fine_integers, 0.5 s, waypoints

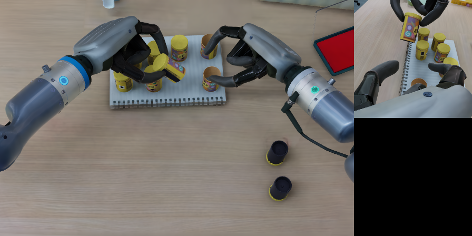R 433 -62 102, -11 88 -47, 99 14 2, 44, tips 16 49 143, 12 128 146, 1 82 87, -17 76 79, -36 79 73. L 420 17 128, -14 -92 -36, 99 -13 -5, 30, tips 12 54 145, 15 119 143, 21 79 98, 37 78 84, 54 84 80. Camera -8 2 879, 41 -1 -91, 0 -100 1
43284,-6194,10157,-14245,-16523,-8806,4355,1574,4949,14310,1243,12836,14559,147,8214,8673,-1726,7559,7914,-3561,7864,7263,41998,1688,12774,15786,14366,-11303,2972,1210,5392,14512,1456,11944,14296,2131,7894,9775,3716,7779,8396,5383,8382,8046

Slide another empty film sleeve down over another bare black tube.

44371,-6772,8110,-15253,-20107,-6246,5144,1569,5016,14323,1236,12777,14551,146,8213,8677,-1726,7559,7913,-3562,7863,7268,43253,1478,11718,19572,15211,-8931,2574,1210,5385,14511,1456,11945,14296,2131,7894,9776,3710,7778,8385,5384,8383,8047
